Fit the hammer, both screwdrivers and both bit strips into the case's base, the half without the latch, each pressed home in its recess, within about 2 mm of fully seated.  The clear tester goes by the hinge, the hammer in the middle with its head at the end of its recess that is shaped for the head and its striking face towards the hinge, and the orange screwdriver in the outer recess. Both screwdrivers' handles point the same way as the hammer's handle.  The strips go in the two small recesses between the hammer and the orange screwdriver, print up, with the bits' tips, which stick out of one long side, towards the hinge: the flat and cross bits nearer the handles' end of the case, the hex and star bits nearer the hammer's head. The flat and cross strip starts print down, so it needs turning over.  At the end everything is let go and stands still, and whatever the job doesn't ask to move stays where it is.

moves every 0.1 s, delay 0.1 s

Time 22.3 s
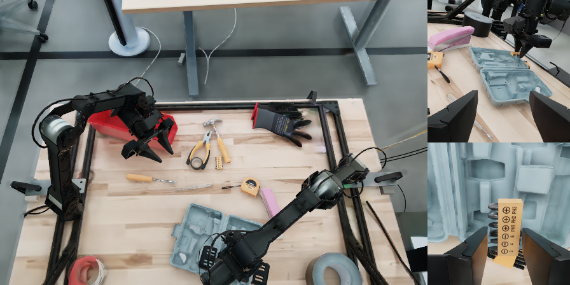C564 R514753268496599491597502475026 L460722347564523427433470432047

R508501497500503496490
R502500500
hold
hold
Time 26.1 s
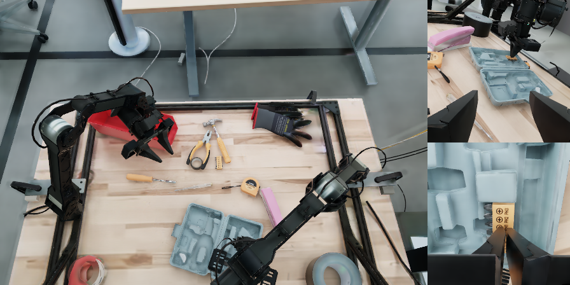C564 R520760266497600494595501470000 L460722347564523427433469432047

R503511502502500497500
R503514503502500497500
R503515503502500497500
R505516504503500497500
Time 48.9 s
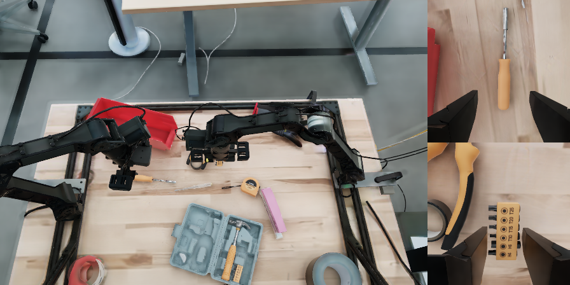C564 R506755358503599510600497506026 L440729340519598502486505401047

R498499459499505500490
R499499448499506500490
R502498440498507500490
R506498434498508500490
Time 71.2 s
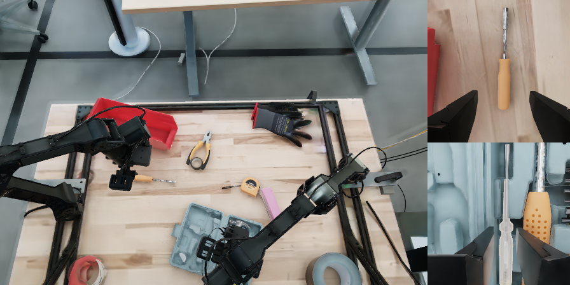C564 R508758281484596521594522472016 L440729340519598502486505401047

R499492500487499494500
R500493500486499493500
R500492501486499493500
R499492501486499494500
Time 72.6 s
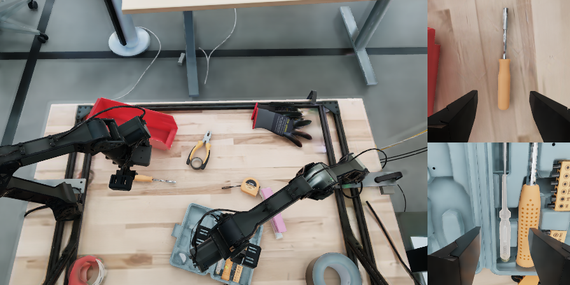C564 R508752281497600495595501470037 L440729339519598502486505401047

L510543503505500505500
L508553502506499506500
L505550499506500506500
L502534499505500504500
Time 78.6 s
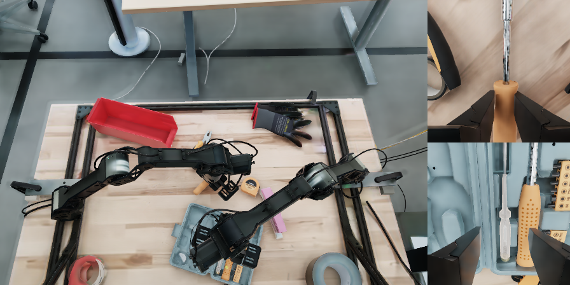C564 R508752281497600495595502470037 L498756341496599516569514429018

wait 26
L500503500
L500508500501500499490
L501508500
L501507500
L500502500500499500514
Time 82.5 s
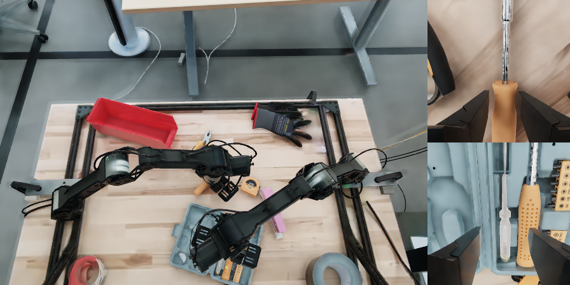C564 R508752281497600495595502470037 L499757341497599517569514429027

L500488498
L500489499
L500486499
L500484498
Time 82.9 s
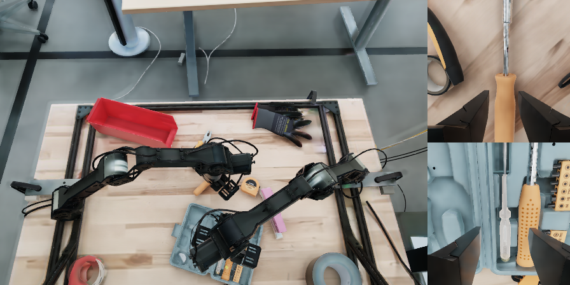C564 R508752281497600495595502470037 L499752340497599517569514429027

L500487499
L500495499
L501498499
hold
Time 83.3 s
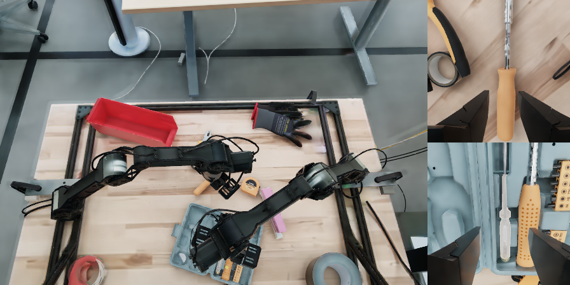C564 R508752281497600495595502470037 L499748340497599517569514429027

hold
hold
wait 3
L498499499
L492492497
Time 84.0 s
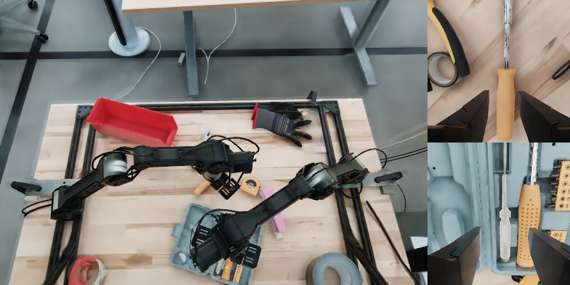C564 R508752281497600495595502470037 L498748340497599517569514429027

L483485494
L474478491
L465475489
L458473487
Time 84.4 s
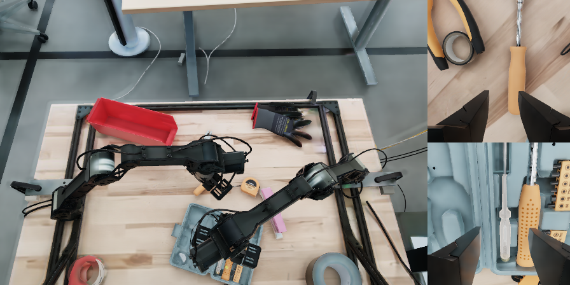C564 R508752281497600495595502470037 L491741337497599517569514429027

L452474486
L447479486
L444483486500500501500
L444489487
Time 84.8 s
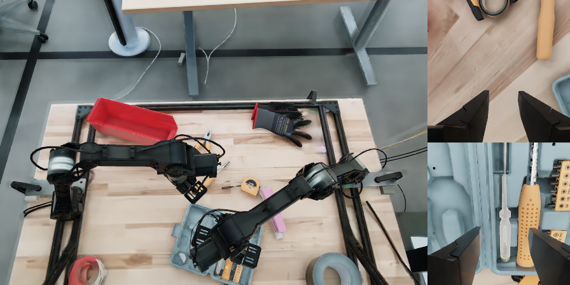C564 R508752281497600495595502470037 L471731331497599517569514429027

L446494490
L452498491
L460501493
L470502495
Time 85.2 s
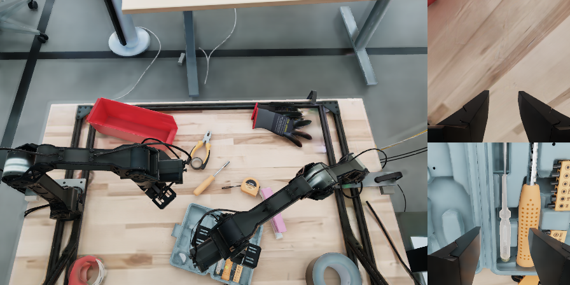C564 R508752281497600495595502470037 L451728327496598517569515429027

L482502498
L493500499
hold
hold
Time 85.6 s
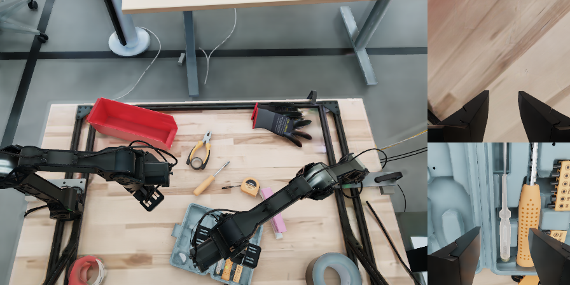C564 R508752281497600495595502470037 L445729326497598517569515429027

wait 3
L499500500500500498500
L496499499501500492500
L493499499501500485500
L492500499502500481500
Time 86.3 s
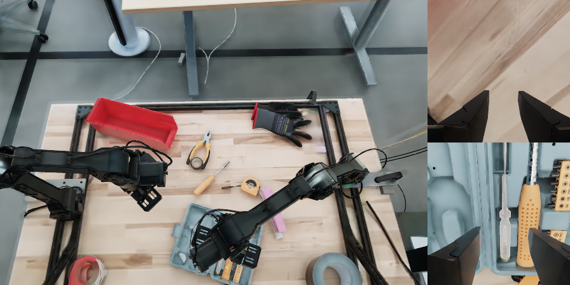C564 R508752281497600495595502470037 L443728326504598518570510429027

L493501500502500482500
L495502500501500488500
L498501500500500495500
hold
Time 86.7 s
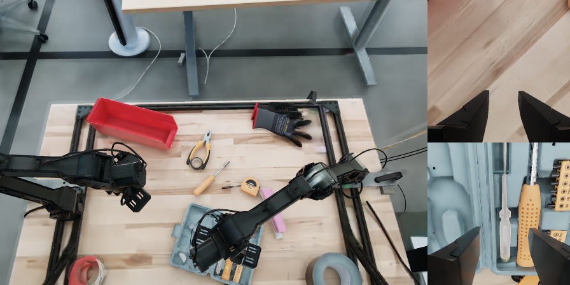C564 R508752281497600495595502470037 L440728326523595520571497429027

hold
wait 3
R497501508500501500500
R488502531500506499500
R479504559501512498500
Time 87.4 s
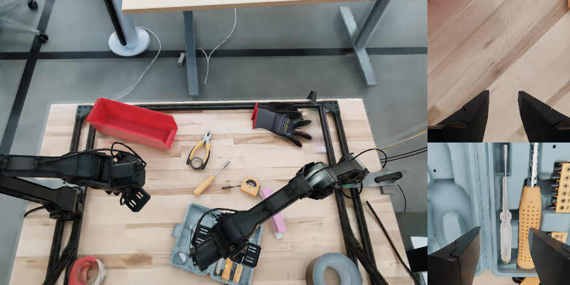C564 R507752283497600495595501468037 L440728326524595520571497429027

R475506584501518498500
R480507596500520498500
R487507599500520498500
R496506591500519497500
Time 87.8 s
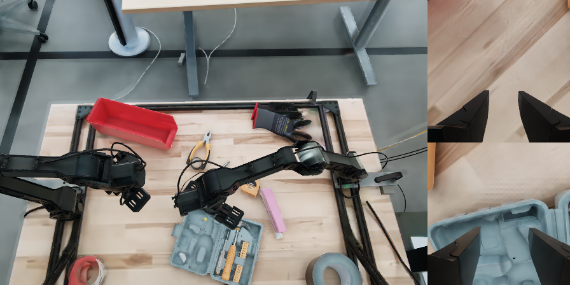C564 R499754316499600496584499446037 L440728326524595520571497429027

R502505573499515498500
R504503544499509499500
R502500517500504500500
R501500502
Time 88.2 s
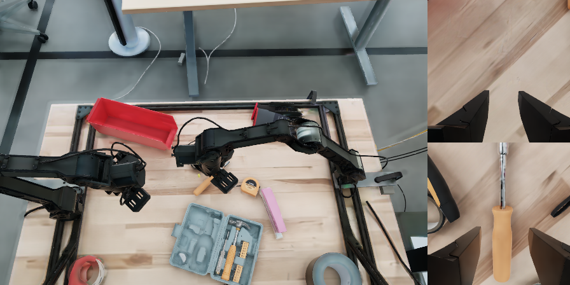C564 R499756341501600496573497431037 L440728326524595520571497429027

hold
hold
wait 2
R499506501497499497492
R498512502494498495492
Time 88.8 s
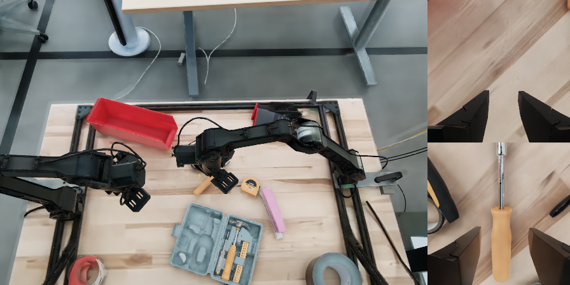C564 R499756341501600495573496431036 L440728326524595520571497429027

R498514501495498496495
R500514500
R500510500
R500506500
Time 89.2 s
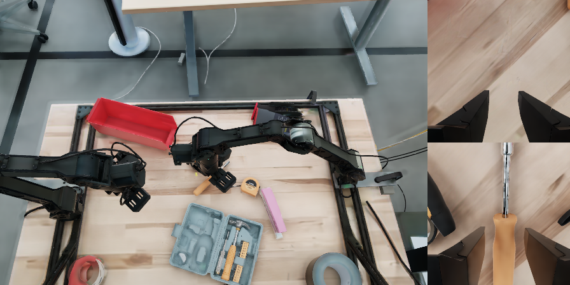C564 R499761341505599490574489433030 L440728326524595520571497429027

R499502500500500500470
R500502500500500500470
R500500500500500500482
R500500500500500500483
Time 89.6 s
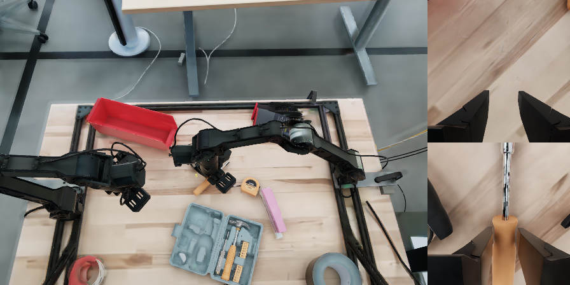C564 R499762341505599490574489433018 L440728326524595520571497429027

R500500500500500500483
R500491500
R500482501
R500476501
R501475501
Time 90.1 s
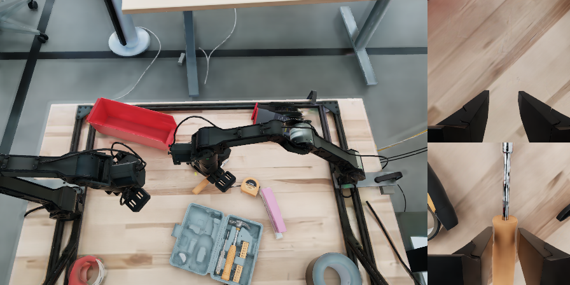C564 R498757341506599490574489433018 L440728326524595520571497429027

R500485500
R500494500
hold
hold
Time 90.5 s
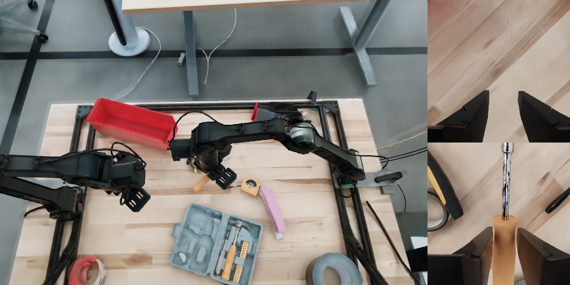C564 R499753342506599490573489433018 L440728326524595520571497429027

hold
R501500492500499500490
R504500469500495500490
R511499439499489499490
R520500415498484498490
R532499403498481497490
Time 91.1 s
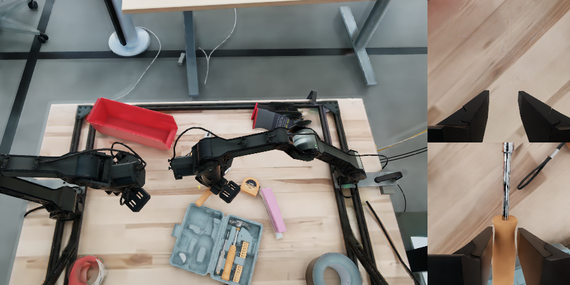C564 R503753321508599491582488444018 L440728326524595520571497429027

R543499402498480496490
R550499409499481496490
R551499423499483497490
R544499443500487498490
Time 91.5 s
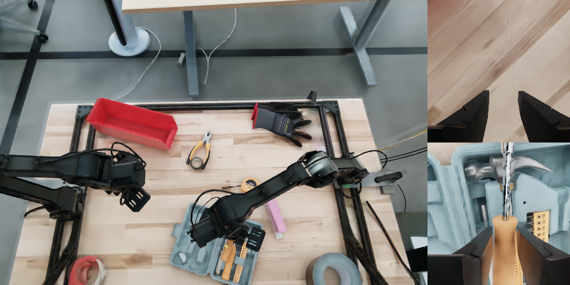C564 R519753289514599492592484465018 L440728326524595520571497429027

R529500466500492499490
R512499487500497499490
R502500498
hold
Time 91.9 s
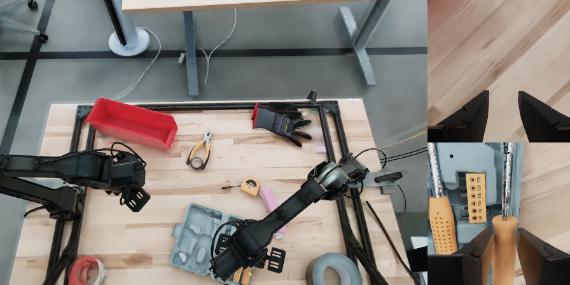C564 R528752277517598493595482474018 L440728326524595520571497429027

hold
hold
R501505500
R502511500
R502511500
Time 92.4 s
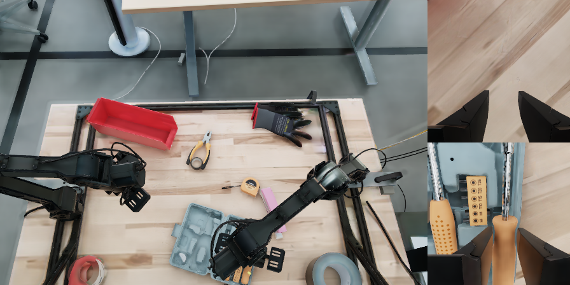C564 R529754277518598494595481474018 L440728326524595520571497429027

R500508499
R500506499
R500507500
R500504500499500500514
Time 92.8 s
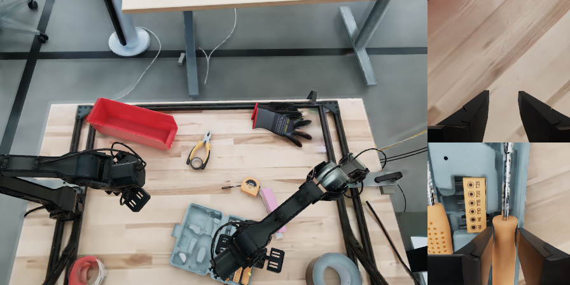C564 R529757277517598494595482474018 L440728326524595520571497429027

hold
hold
R500500500500500501492
R500500500500500501490
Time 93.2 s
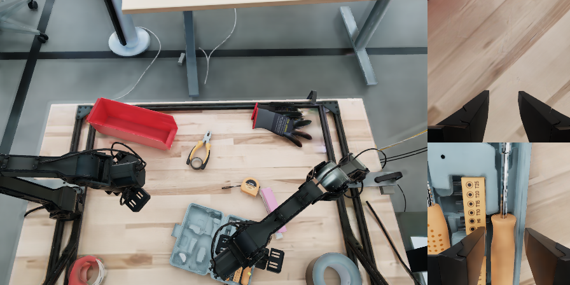C564 R530758277517598493595481474029 L440728326524595520571497429027

R500501500500500500493
hold
hold
hold
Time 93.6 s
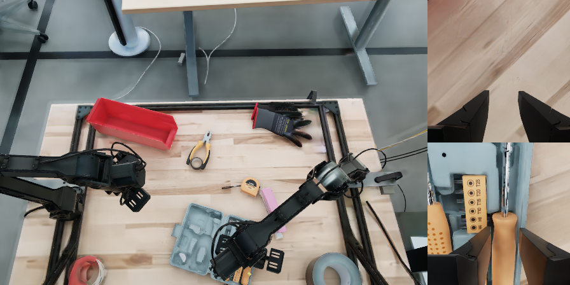C564 R529758277517598492595482474021 L440728326524595520571497429027

hold
R501493500
R500486500
R500488500502500504479
R500495500503500508479
